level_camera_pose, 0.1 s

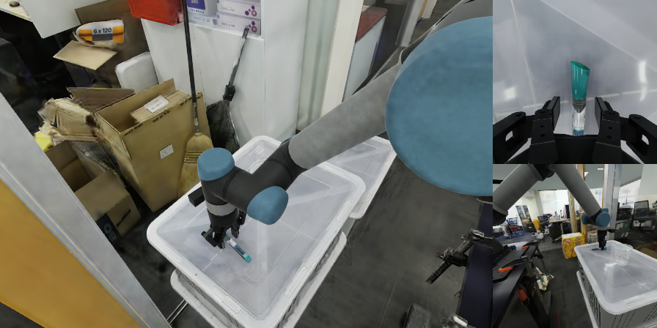R -82 688 418, 0 100 0, 73 0 68, 40. Camera 713, -3 70 72, 100 5 0
R479672354500600500573500568040

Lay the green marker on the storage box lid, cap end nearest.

R479672355500600500574500567000
